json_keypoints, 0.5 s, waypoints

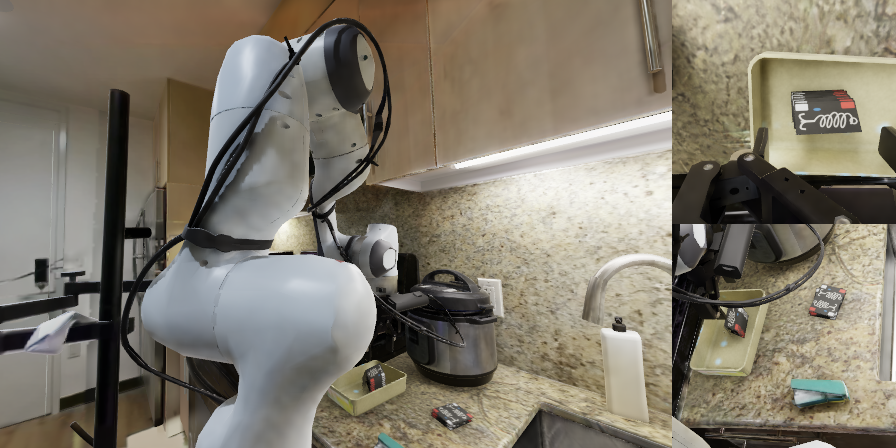R 418 246 97, 0 8 -100, -100 -3 0, 78. Camera -100 -287 404, 59 80 6, 81 -59 -4
{"arm": {"points": [418.4, 235.4, 216.6, 467.5, 247.1, 97.1, 369.2, 244.0, 96.9]}}

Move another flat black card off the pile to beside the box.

{"arm": {"points": [450.2, 120.0, 197.6, 498.9, 115.8, 77.4, 401.4, 130.5, 77.8]}}
